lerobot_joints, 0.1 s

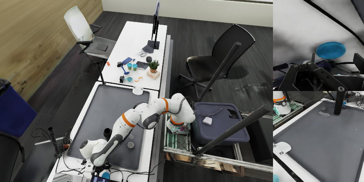R joints 27 59 15 -67 22 117 -115, 507 533 22, -41 37 -83, -68 -73 2, 80. Camera 261 591 1258, 11 -59 -80, -98 -19 1
{"j1.pos": 26.9, "j2.pos": 58.8, "j3.pos": 14.6, "j4.pos": -67.2, "j5.pos": 22.1, "j6.pos": 116.6, "j7.pos": -114.6, "grip.pos": 92}

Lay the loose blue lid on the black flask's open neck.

{"j1.pos": 27.8, "j2.pos": 59.2, "j3.pos": 14.4, "j4.pos": -68.1, "j5.pos": 22.1, "j6.pos": 119.4, "j7.pos": -114.3, "grip.pos": 91}
